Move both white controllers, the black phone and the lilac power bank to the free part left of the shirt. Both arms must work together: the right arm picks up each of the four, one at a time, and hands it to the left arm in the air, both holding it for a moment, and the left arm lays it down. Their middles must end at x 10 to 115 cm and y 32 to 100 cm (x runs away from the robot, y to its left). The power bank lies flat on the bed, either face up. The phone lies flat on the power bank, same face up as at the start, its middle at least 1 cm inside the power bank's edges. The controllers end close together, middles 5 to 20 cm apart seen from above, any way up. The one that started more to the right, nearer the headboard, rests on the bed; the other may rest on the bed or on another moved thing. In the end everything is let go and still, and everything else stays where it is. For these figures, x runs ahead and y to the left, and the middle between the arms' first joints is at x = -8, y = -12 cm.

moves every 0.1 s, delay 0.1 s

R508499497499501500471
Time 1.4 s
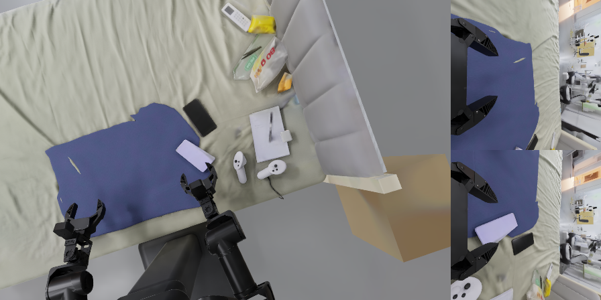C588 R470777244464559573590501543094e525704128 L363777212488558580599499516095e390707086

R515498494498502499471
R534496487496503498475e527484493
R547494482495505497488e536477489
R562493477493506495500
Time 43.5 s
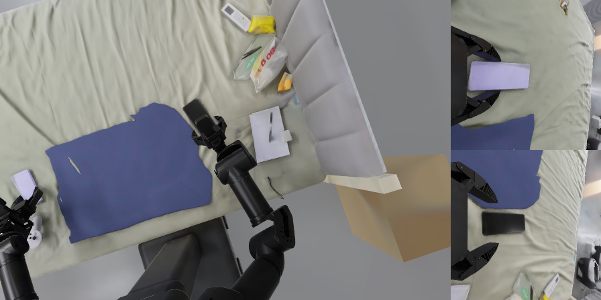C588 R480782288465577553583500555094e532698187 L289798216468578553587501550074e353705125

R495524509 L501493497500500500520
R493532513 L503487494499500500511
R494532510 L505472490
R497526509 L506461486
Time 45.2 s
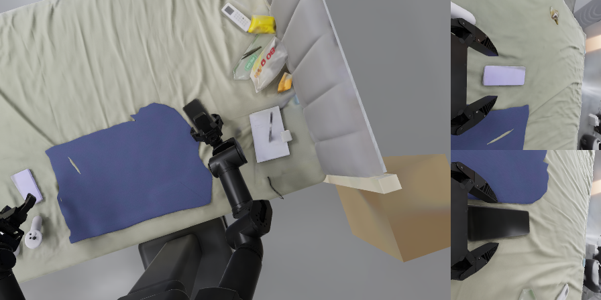C588 R477799294465577553583500555094e517700195 L292781211468578553587501550095e353705112

hold
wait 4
R500501500500499500460 L504494501500501500500
R500502500500499500460 L509487502500503500500
R501502500501500500460 L521473505501509500500
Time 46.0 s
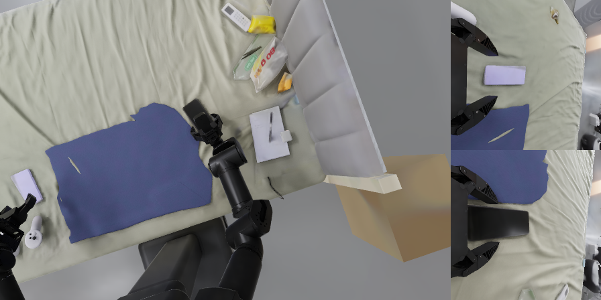C588 R477799294464577553583500556082e517700195 L293779211470579554587501549095e352704110

R501503498500500500460 L531463506501513500500
R499495498500500500460 L544461509501520500500
R499487498500500500460 L553464510500525500500
R495469496500498501490 L556476509500528501500
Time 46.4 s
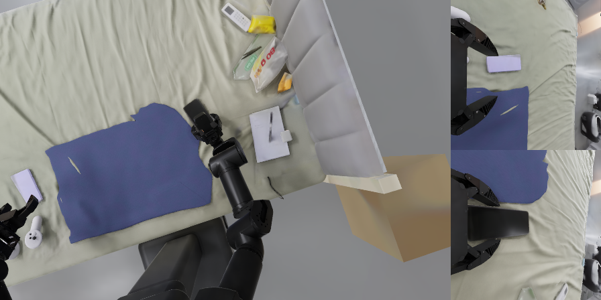C588 R477797293465577553583500555083e520699194 L309764214485578560597500524095e348700104

R490455495500495501490 L556486509500529500500
R473452484502487501490 L555496507500529500500
R459457471502481501490 L552498508500529501500
R449473458500477500490 L552501507500529501500
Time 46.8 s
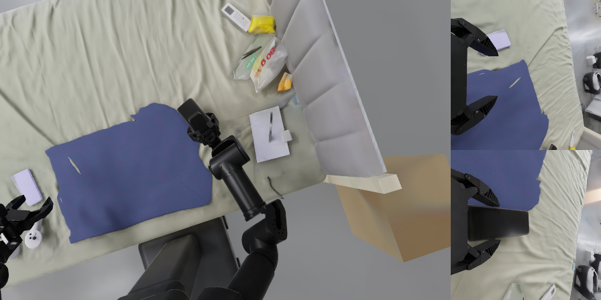C588 R469780287457577547574500567083e530697191 L332761217511578562599500483095e339692102

R446482456500475500490 L552499509500529500500
R444490455500473500490 L552499509500529500500
R446492456500473500490 L550499509500528500500
R445493457501474501490 L550499509500528500500
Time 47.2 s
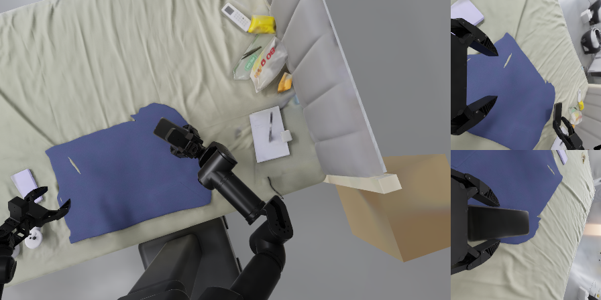C588 R448776269444578528545500589083e532695192 L353760220535578552583499445095e333687108

R445492457501474501490 L550499510501529500500
R444492456500474500490 L550498510501529500500
R443492455500474501490 L551498510501528500500
R443492456501473501490e472504512 L546497510501525500500
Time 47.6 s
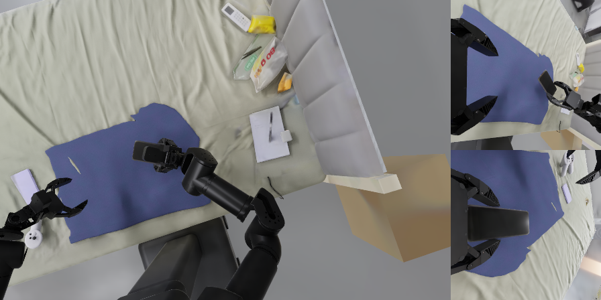C588 R427774251438578506510500599083e526695197 L373760223553578534554500416095e333688120

R446494456500473500490 L541498509501523500500
R451494460500477501490 L528499507501516501500
R457494466501480501490 L519499505501511500500
R471497477500486500490 L508500502500505500500
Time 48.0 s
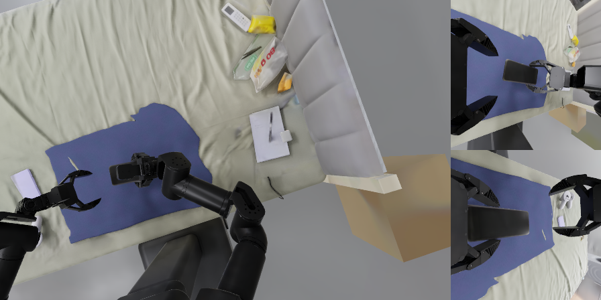C588 R408772234439578486477500597083e516695202 L386759225560577521532500405095e335690129

R480497485500491500490 L503500502
R492499495500496500490
R496499497
R498500500
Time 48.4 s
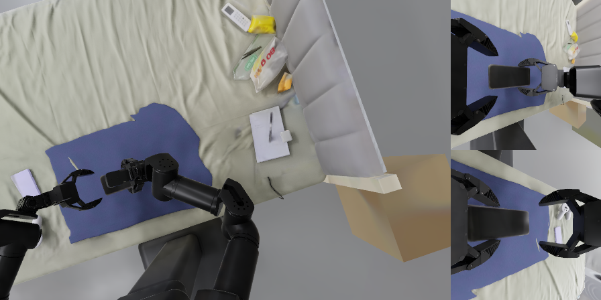C588 R403771231440578481470500595083e511695204 L386759225560577520531500405095e335691131

R498499500
R498499499
R498498499
R498499499
hold
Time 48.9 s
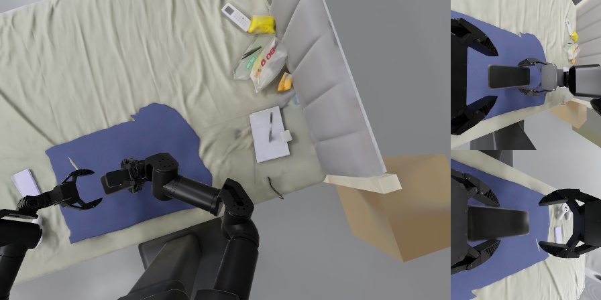C588 R403771231440578480469500595083e510695204 L386759226560577520531500405095e335691131

hold
hold
hold
L503505500
L506509501
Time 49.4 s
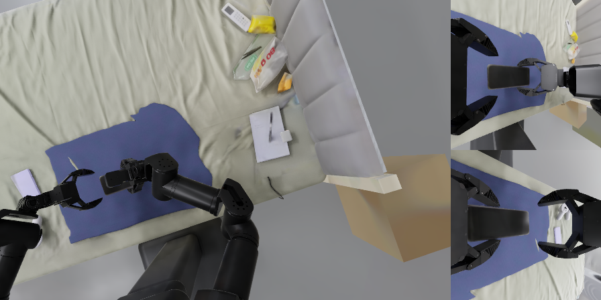C588 R402771231440578480469500595083e510695204 L387759226560578520531500405095e336691131

L514518502
L518524503499499501500
L519524502
L516521503
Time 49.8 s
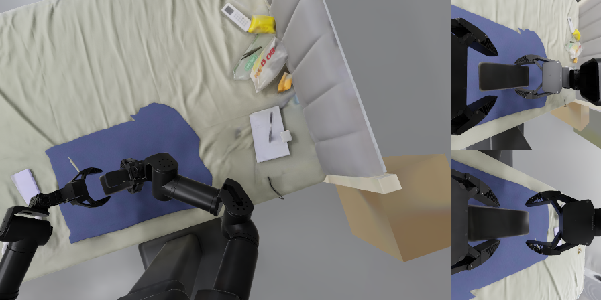C588 R402771231440578480469500595083e510695204 L393767227559578520532500405095e340694133

L510516503
L507511502
L502505501
L500502500
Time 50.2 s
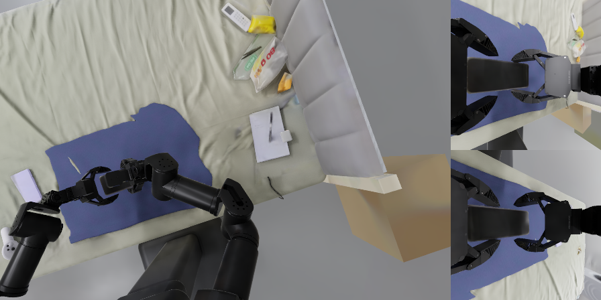C588 R402771231440578480469500595083e510695204 L397772228559578520532500405095e343697135

hold
hold
L499501501501500500460
L499500501501500500460
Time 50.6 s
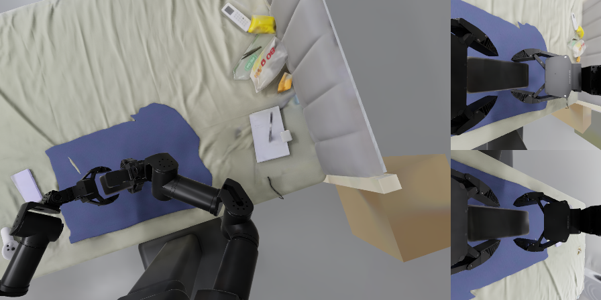C588 R402771231440578480469500595083e510695204 L397772228559578520532500405091e343697135

L499500500500499500460
L500500499500500500460
L500500500500500500460
L500500500500500500460
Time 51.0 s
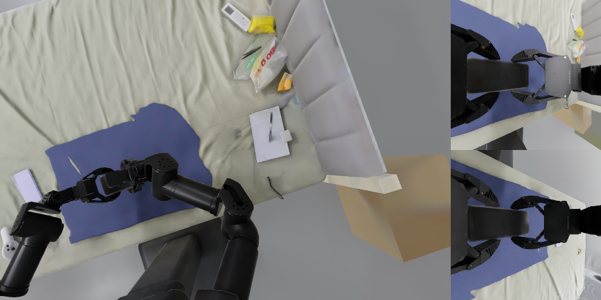C588 R402771230440578480469501595083e510695204 L397772228559578520532500405082e343697135

hold
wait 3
R500499501501500500514
R501499501501500500513
R505494502500500500511
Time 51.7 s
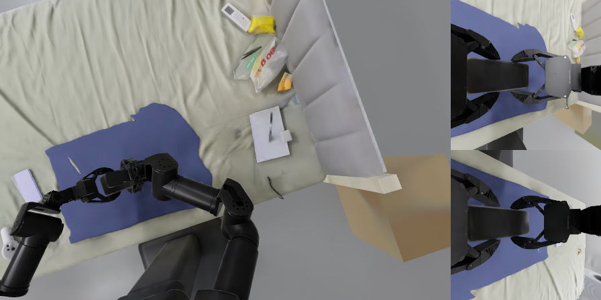C588 R402771231440577481469499595087e511695204 L397772228559578520532501405082e343697135

R510491502499500499506
R520477506 L493499498
R527466508 L485497495
R531460512 L466497493500492500490
